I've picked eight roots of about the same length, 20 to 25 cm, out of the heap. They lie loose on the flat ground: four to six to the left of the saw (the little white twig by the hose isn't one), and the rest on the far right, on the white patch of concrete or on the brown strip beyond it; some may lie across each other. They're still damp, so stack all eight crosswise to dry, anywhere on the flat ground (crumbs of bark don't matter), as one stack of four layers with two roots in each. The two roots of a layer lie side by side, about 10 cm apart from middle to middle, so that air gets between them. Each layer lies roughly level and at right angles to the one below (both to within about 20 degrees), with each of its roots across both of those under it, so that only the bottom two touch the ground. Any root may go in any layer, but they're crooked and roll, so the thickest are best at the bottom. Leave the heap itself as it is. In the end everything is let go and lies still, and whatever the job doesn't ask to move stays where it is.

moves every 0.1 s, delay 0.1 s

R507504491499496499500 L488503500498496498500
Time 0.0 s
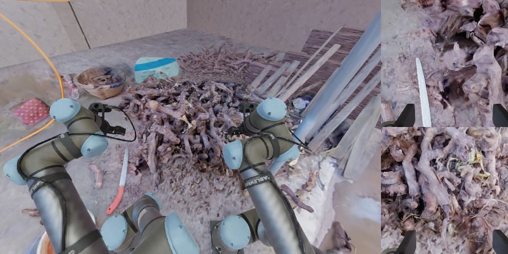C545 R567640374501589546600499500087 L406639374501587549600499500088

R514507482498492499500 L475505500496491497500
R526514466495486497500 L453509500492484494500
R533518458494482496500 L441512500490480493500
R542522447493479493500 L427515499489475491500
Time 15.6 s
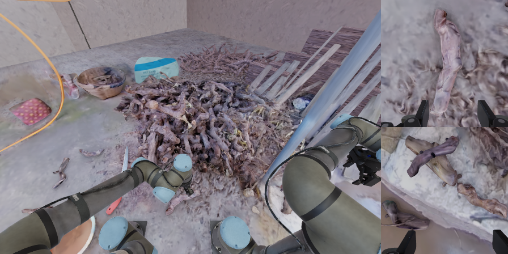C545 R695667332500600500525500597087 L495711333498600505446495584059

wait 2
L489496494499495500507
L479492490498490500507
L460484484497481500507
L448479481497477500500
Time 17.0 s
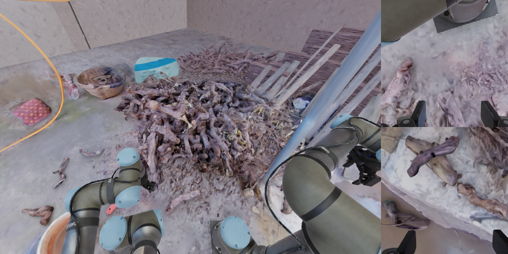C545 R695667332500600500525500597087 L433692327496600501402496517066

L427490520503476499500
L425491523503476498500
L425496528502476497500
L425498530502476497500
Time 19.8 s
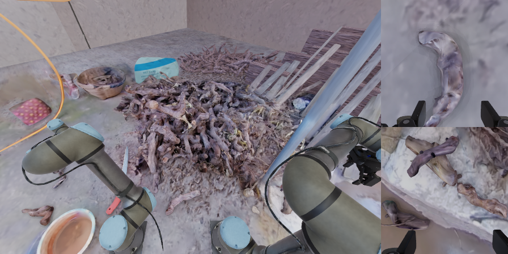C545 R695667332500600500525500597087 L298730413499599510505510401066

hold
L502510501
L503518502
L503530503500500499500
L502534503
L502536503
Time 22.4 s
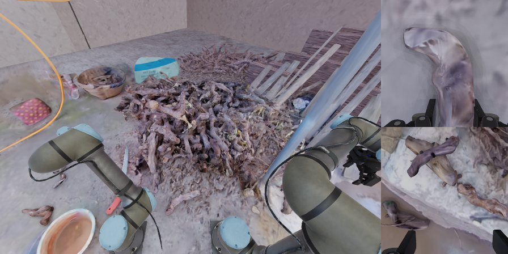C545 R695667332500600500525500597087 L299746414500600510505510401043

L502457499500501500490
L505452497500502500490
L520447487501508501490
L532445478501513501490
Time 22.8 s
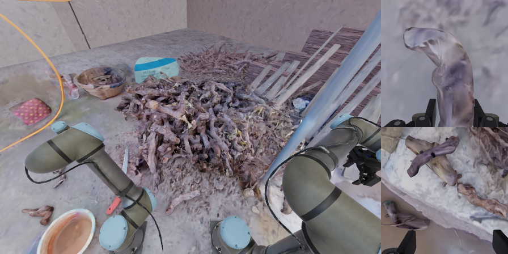C545 R695667332500600500525500597087 L301731413500600510502510401043

L547446469501518502490
L550448466501519502490
L555452463501519502490
L555452463501519502490
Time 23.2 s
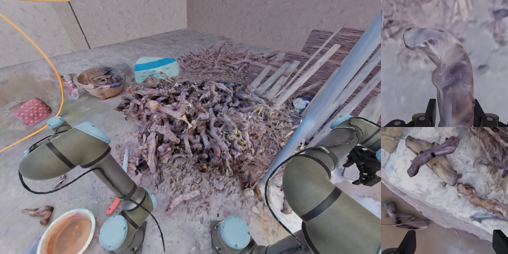C545 R695667332500600500525500597087 L320712401501599511479511403043

L556454462502519502490
L557454462502519502490
L557455461502519502490
L557455461502519502490
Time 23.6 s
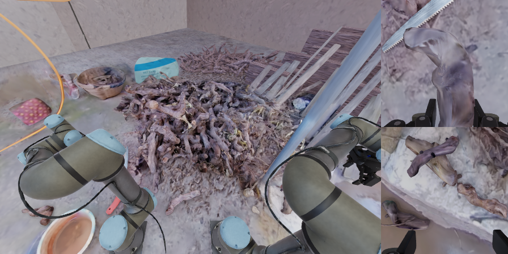C545 R695667332500600500525500597087 L340695386501599513456512411042

L558457462502519502490
L559458462502519502490
L560460463501519503490
L562460463502520503490
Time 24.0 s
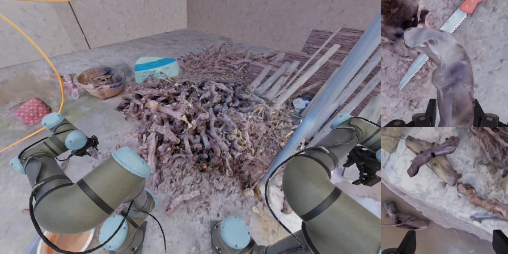C545 R695667332500600500525500597087 L365677370501599515433512427042

L563463464501521504490
L565465464502522504490
L566469464501523504490
L568471465501524504490
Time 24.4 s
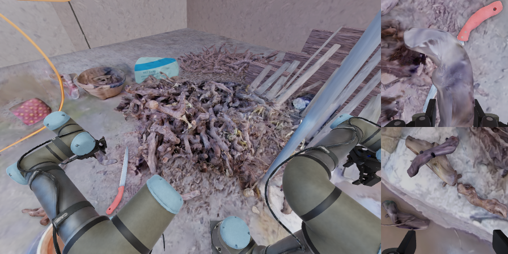C545 R695667332500600500525500597087 L385666359501599516417510445042

L570476466500525505490
L572480466500526505490
L573488467499528505490
L575494468498529504490
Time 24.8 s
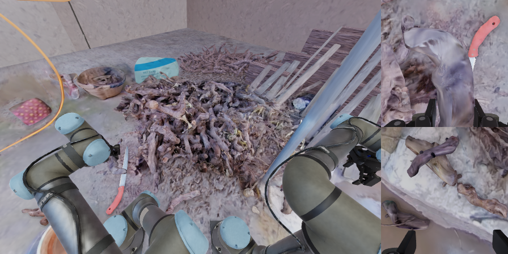C545 R695667332500600500525500597087 L411658346500599516403504475042

L575507469497530503490
L574516470497530502490
L571530472496530501490
L569536474496529501490
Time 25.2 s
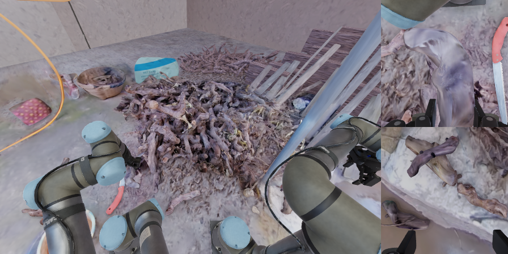C545 R695667332500600500525500597087 L442665334503599511402501518042

L564545476496528500490
L561549478496527500490
L558555479495525499490
L557557480495524499490
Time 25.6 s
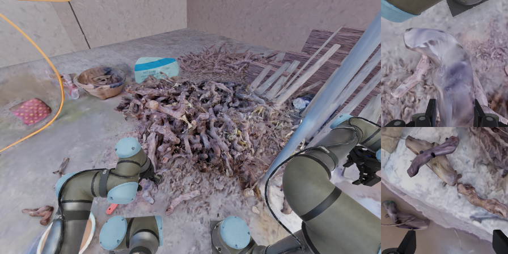C545 R695667332500600500525500597087 L464683325506600504413503550043

L555559480496522499490
L554559480496522500490
L553562480496520500490
L551563480496520501490
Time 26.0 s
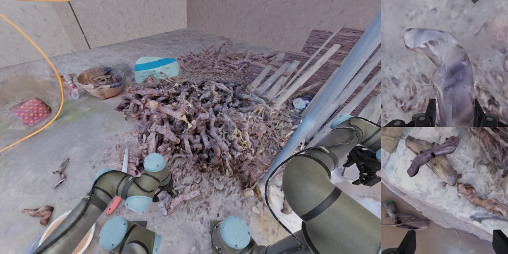C545 R695667332500600500525500597087 L484705318506600498430506571043

L547566481497517501490
L543568482497516501490
L532568486498512501490
L524565489498509501490
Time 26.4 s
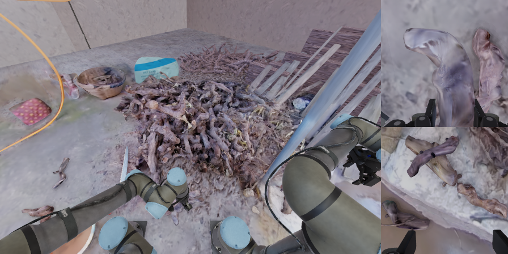C545 R695667332500600500525500597087 L498729313504600494444508583043

L511552494499504501490
L505539497
L500520499
L500509500
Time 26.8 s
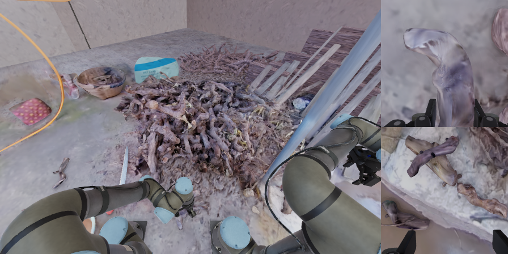C545 R695667332500600500525500597087 L500741311503600493446508584043

hold
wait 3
L500503498500502500490
L500506497500503499490
L500509496500504499490
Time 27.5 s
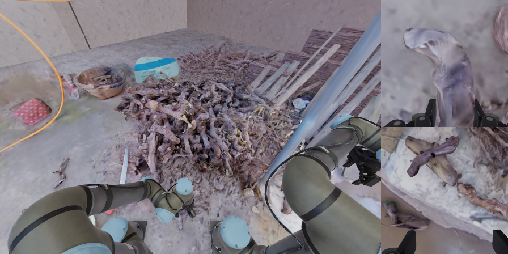C545 R695667332500600500525500597087 L500743311504600493448508585043

L500510497500503500490
L500509497500503500490
L500509496501503500490
L500507497
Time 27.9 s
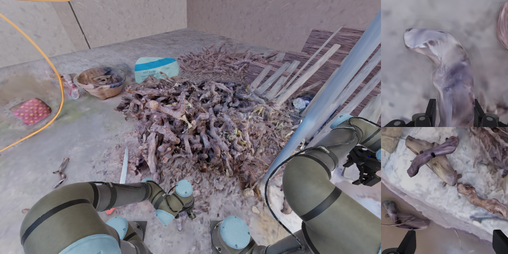C545 R695667332500600500525500597087 L500746310504600493451508587043

L500507498
L500504500
L500504500
L500502500
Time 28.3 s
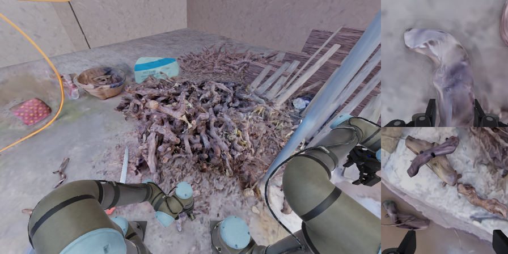C545 R695667332500600500525500597087 L500748310504600494452507587043

L500502500
L499502499
L500503500
L500503500
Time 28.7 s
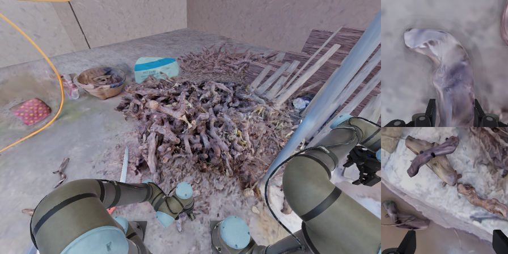C545 R695667332500600500525500597087 L500748310504600494452507587043

L500502500
L500501500
L500502500
L500502500
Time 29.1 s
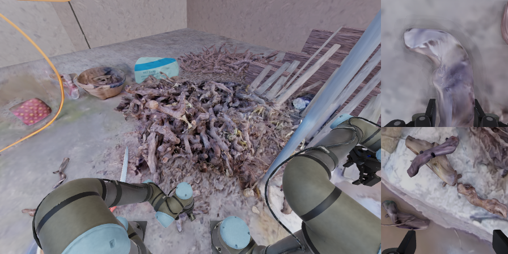C545 R695667332500600500525500597087 L500749310504600494452507587043

L500502499
L499502499
L499503499
L500503500
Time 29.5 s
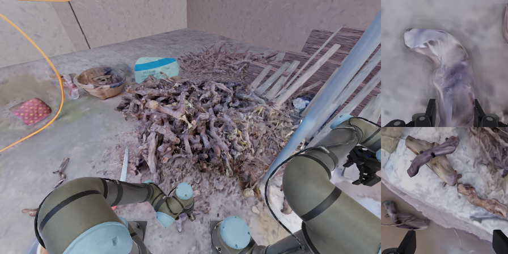C545 R695667332500600500525500597087 L500750310504600494452507587043

L500502500
L500502500
hold
hold
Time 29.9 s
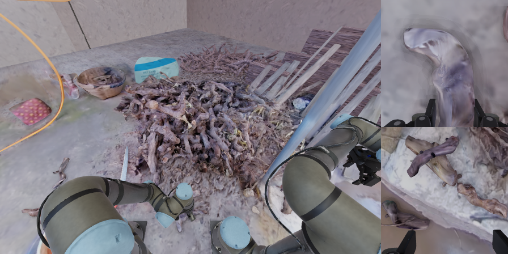C545 R695667332500600500525500597087 L500750310504600494452507587043

hold
hold
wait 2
L500500500500500500514
L500499500500500500514
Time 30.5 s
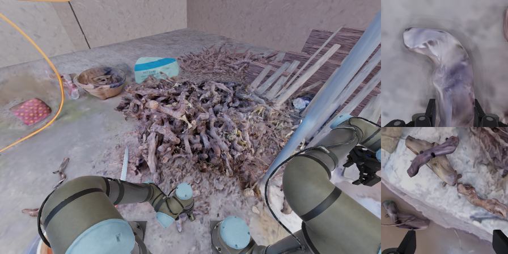C545 R695667332500600500525500597087 L500750310504600494452507587043

L500499500500500500514
L500499500500500500509
L500492501
L500485501
